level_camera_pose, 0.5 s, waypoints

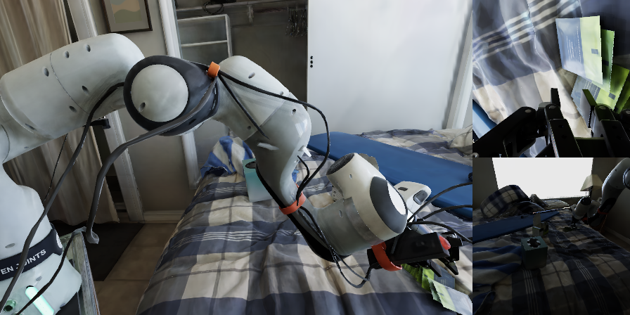R 426 457 429, 67 73 -13, -61 64 47, 27. Camera 576, -3 35 94, 100 8 0
R607614357567573487439564547027

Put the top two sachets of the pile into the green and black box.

R597616354563575481431565532027
